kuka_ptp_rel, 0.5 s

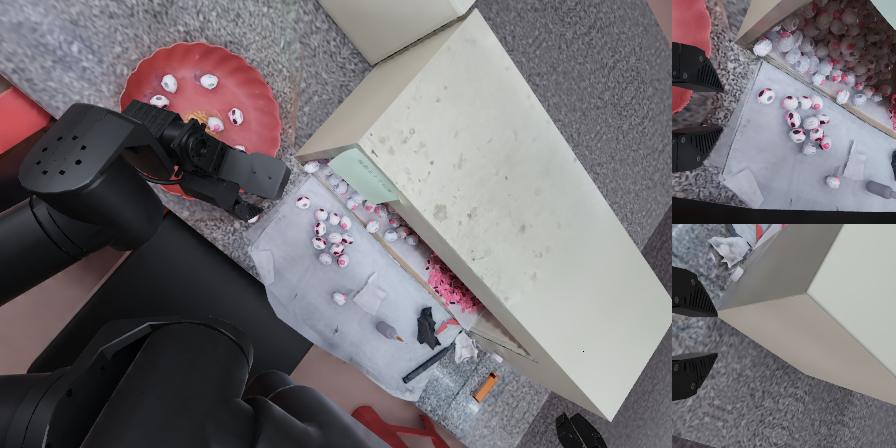R joints 34 -33 -63 -124 8 46 92, 278 -559 186, 51 25 -82, 50 -86 5, 35. L joints 51 35 27 -147 -7 32 -71, 211 225 80, 20 -56 -81, -94 -34 0, 35. Camera 132 344 767, 18 -34 -92, 62 -69 38

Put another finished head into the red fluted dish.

R: GRIP(34.0)
L: PTP_REL {A1 -4.22, A2 6.33, A3 -5.71, A4 3.00, A5 -7.71, A6 -8.86, A7 -9.36}
L: GRIP(34.3)
